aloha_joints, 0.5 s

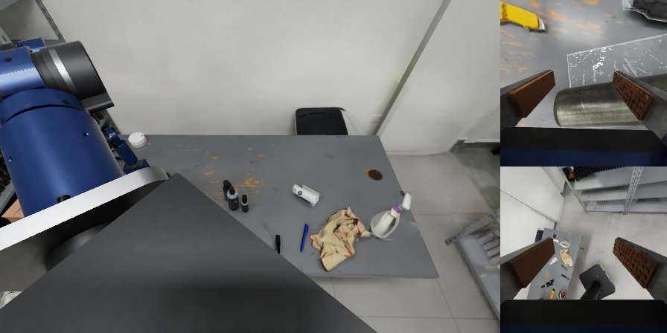R joints 100 -42 -148 -57 -144 -82, 253 -503 769, 59 2 -81, -52 -76 -39, 75. L joints 88 32 -57 -13 -28 38, 158 741 105, 3 -16 -99, -77 63 -13, 75. Torso joints 417. Base. Head 40 52. Camera 6 39 1007, 47 41 -78, 65 -76 -1
[1.536, 0.550, -0.991, -0.227, -0.489, 0.655, 1.00, 1.738, -0.740, -2.576, -0.992, -2.507, -1.434, 1.00, 0.417, 0.000, 0.000, 0.000, 0.697, 0.899]

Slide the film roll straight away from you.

[1.659, 0.662, -0.891, -0.337, -0.411, 0.603, 1.00, 1.738, -0.740, -2.576, -0.992, -2.507, -1.434, 1.00, 0.417, 0.000, 0.000, 0.004, 0.697, 0.900]
